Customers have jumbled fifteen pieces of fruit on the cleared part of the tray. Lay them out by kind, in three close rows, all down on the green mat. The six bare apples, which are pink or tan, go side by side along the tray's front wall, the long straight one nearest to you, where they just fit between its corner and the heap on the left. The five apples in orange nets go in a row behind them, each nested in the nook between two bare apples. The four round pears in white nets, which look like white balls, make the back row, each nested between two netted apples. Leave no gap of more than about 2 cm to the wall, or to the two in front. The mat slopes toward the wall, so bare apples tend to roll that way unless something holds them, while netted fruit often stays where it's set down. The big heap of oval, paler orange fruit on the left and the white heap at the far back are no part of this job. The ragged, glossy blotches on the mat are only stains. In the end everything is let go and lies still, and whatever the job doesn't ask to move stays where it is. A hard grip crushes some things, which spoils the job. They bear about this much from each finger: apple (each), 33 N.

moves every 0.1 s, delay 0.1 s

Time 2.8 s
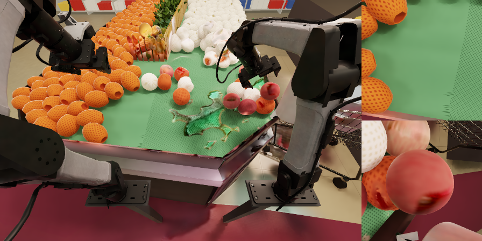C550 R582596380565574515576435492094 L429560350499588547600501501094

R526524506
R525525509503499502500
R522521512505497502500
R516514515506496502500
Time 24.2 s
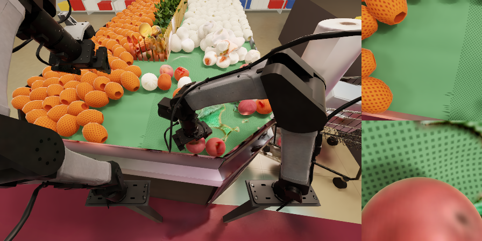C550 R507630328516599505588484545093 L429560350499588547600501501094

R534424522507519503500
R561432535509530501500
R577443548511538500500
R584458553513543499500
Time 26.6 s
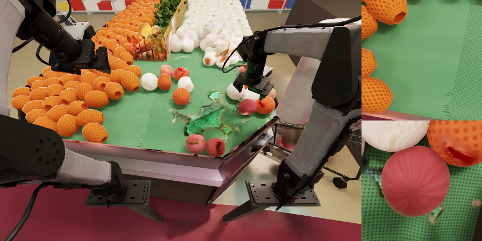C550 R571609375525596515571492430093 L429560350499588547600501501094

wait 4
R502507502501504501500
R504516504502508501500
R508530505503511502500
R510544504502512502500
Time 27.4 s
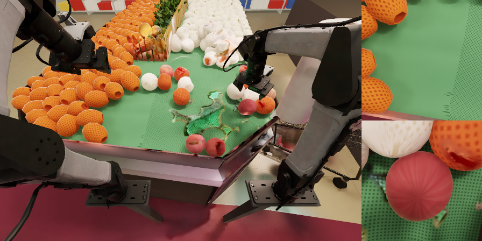C550 R571609377525595518569496427093 L429560350499588547600501501094

R510553500499509501500
R508554501498506501500
R505545502499503501500
R504538501
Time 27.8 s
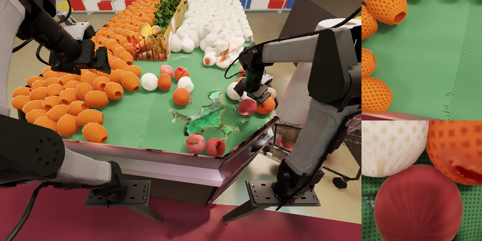C550 R574621378526595517563497422093 L429560350499588547600501501094

R502530499
R501526496
R501522494496501501500
R501520491495501500500
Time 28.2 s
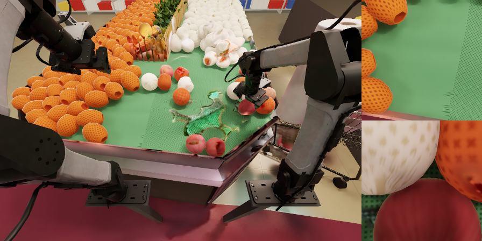C550 R575626381526595520562500421093 L429560350499588547600501501094

R501518490495501500500
R500516490495500501500
R500515490495500501500
R500515489495500500500
R500514490496500500500
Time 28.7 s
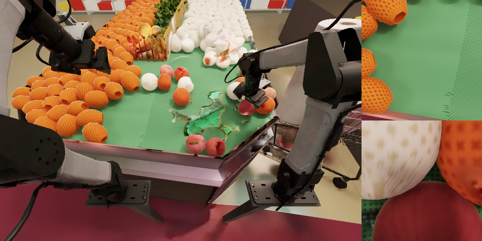C550 R576628381526595519562499421093 L429560350499588547600501501094

R499511492497500501500
R499505497
R498501500
hold
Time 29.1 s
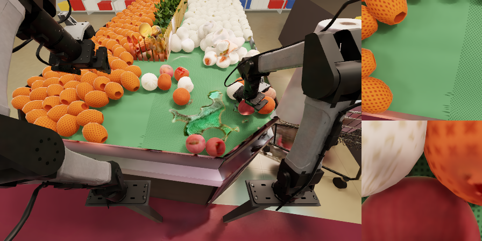C550 R576631378526595516562496421093 L429560350499588547600501501094

hold
hold
hold
hold
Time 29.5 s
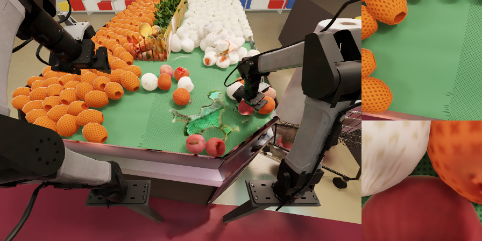C550 R576631378525595516562497421093 L429560350499588547600501501094

hold
R500499499500500500495
R500499500500500500495
R500499500500500500492
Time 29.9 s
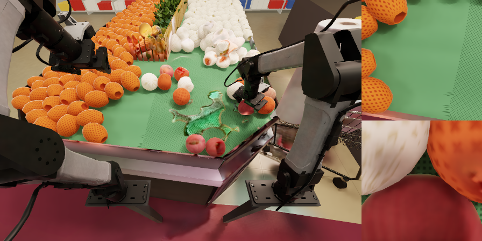C550 R575631378525596516562497421092 L429560350499588547600501501094

R500499500500500500492
R500499500500500500492
R500499501500500500492
R500499501500500500495
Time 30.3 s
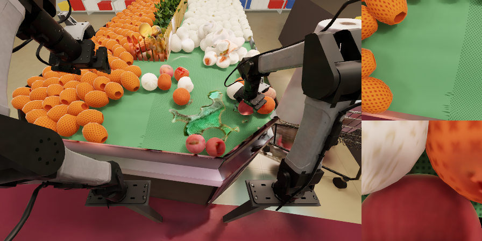C550 R575631378525596516562497421083 L429560350499588547600501501094

R500499500500500500495
R497489503501500500506
R493479505503500500500
R483461509504499500500
R474444512505498500500
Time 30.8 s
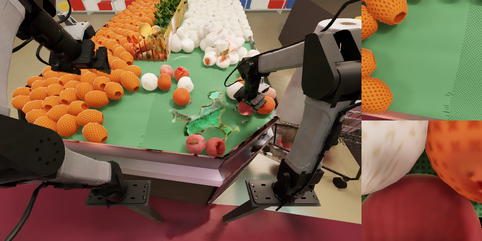C550 R575631378525596515561497421083 L429560350499588547600501501094

R452434504505488501500
R435433492504479501500
R425441471500468501500
R421444459499460502500
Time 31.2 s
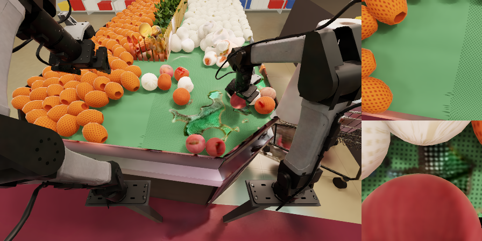C550 R560620379521596519571498429083 L429560350499588547600501501094

R423449456500454503500
R425455455500450504500
R427464453499447504500
R427471451498446503500
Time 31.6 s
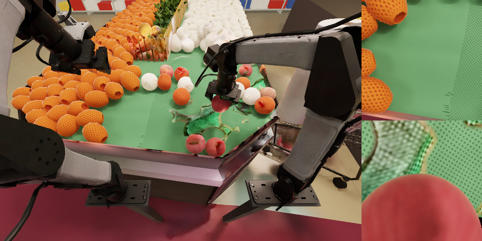C550 R535611365509597521595499467083 L429560350499588547600501501094

R426476449497445504500
R424476449497445505500
R422477451498448506500
R420481453498451506500
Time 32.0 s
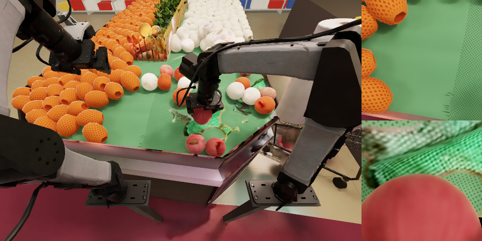C550 R512610348496599516598500520083 L429560350499588547600501501094

R430492458498460504500
R441500461497468503500
R461500473498479502500
R472497484500486503500
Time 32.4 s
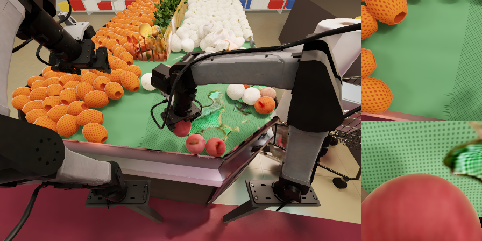C550 R492612334490599508583504556083 L429560350499588547600501501094

R482490493501491504500
R485486498502494505500
R486484499502495505500
R486484499503495505500
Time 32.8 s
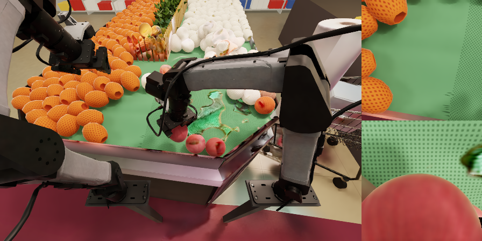C550 R490614332491599506580504560083 L429560350499588547600501501094

R487484500503495505500
R487484499503495505500
R489486499502496505500
R493490498501498503500
